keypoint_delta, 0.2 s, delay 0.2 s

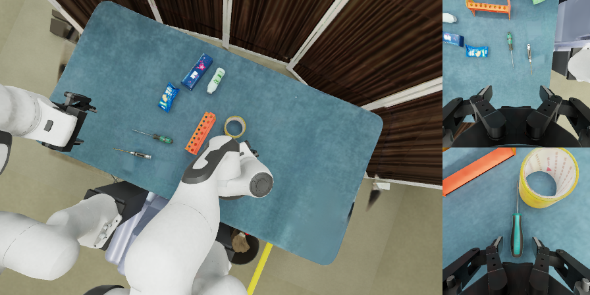R 79 858 3, -10 97 23, 88 -2 47, 52. L -368 565 88, 1 100 3, -40 3 -92, 85. Camera 888, 1 100 5, 100 -1 0

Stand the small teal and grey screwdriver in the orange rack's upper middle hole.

R502506503489498496497502501
